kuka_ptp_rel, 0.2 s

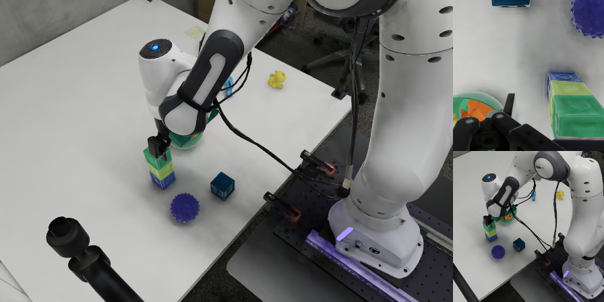R joints 3 20 12 -134 -11 153 24, 497 133 174, 0 -2 -100, 1 100 -2, 87. Camera 2 508 955, 39 -47 -79, -77 -64 0

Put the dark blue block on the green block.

PTP_REL {A1 -0.84, A2 -0.87, A3 -0.98, A4 -6.73, A5 -1.44, A6 6.09, A7 -0.32}
GRIP(87.3)
